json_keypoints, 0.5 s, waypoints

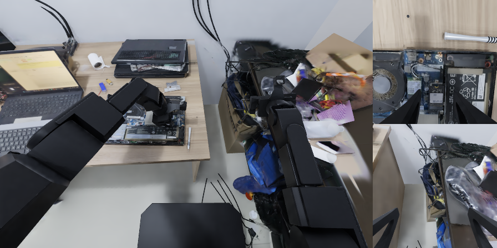R 614 -278 158, 85 -11 -51, -3 -99 15, 99. L 581 96 44, 0 -31 -95, -100 1 0, 44. Base. Camera 218 27 655, 50 0 -87, 0 -100 0
{"right": {"points": [511.9, -265.3, 219.0, 616.2, -219.3, 148.5, 612.1, -337.2, 166.5]}, "left": {"points": [581.6, 133.7, 158.3, 549.0, 96.5, 44.4, 613.3, 95.7, 44.4]}, "base": [0.0, 0.0, 0.000]}

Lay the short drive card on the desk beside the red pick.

{"right": {"points": [512.1, -265.3, 219.0, 616.3, -219.2, 148.5, 612.2, -337.1, 166.4]}, "left": {"points": [583.2, 127.5, 154.9, 550.7, 90.1, 41.0, 614.9, 89.2, 41.1]}}
